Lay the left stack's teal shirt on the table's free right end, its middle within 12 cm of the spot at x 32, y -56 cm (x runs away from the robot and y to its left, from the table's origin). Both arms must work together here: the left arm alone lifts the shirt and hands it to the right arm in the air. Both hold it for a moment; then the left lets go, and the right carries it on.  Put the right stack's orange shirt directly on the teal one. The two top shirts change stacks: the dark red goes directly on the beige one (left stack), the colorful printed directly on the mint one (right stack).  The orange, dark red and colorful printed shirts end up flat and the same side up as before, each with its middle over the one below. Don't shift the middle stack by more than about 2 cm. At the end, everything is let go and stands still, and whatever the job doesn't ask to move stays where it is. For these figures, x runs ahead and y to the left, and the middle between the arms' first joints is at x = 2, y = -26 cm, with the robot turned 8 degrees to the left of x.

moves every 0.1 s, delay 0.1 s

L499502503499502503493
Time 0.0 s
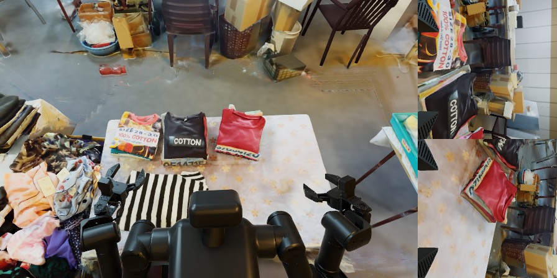C559 R608762357466558574591501541108e595776260 L413766378523528593597500476108e418781245

L498504505497504506493
L496508511494509511487
L494510515492512515490e440475517
L491512518492514518486e436467522
L491514518491515519490
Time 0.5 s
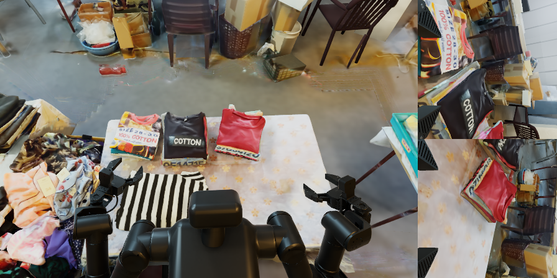C559 R608762357466558574591501541108e595776260 L411769383529540587591515462095e400774251

L491516518490515519487
L492514518490514519490
L492514518490514519487
L492514519491515519490
L491514519491515519487
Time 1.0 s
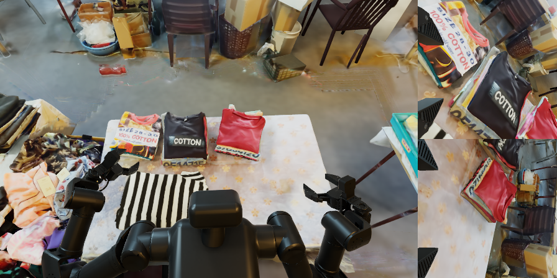C559 R608762357466558574591501541108e595776260 L407775391532562571571533439079e377755265

L490515518490514519490
L490514518490514520487
L489514518490515520490
L489514518490515520487
L488515518490514519490
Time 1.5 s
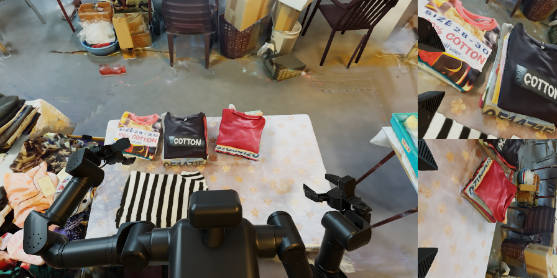C559 R608762357466558574591501541108e595776260 L403782402522584549534541415059e367726289

L489516517490514519486
L487516517490514520490
L488515516491513519490
L489514515491513518494
L492512511493509513500
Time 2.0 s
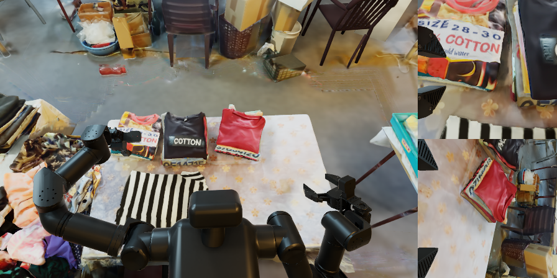C559 R608762357466558574591501541108e595776260 L398788410503594534501534406044e373703311

L494508508495506509500
L497505503498503504500
L499502501
hold
hold
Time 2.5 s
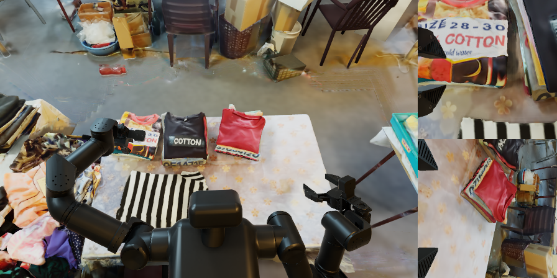C559 R608762357466558574591501541108e595776260 L396791413493596527487526404041e379700320

hold
L499509501
L499516502
L498525503
L498529504499499500500
L498527502
L499521501
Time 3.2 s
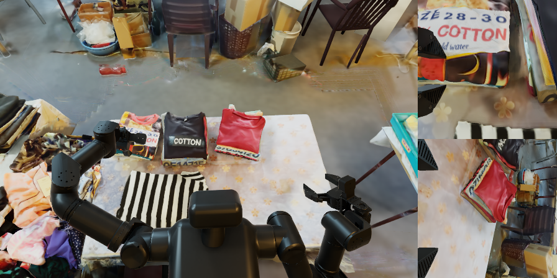C559 R608762357466558574591501541108e595776260 L395801415493596527488526404041e380703323

L500514500
L501510500
L501504501500500500460
L501501501500500500460
L500499501500500500470
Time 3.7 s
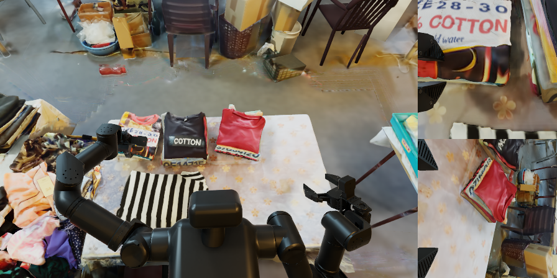C559 R608762357466558574591501541108e595776260 L395806415493596527488526404021e381705325

L500501499500500501489
L500501499500500501492
L500501499500500500492
L500501499500500500492
hold
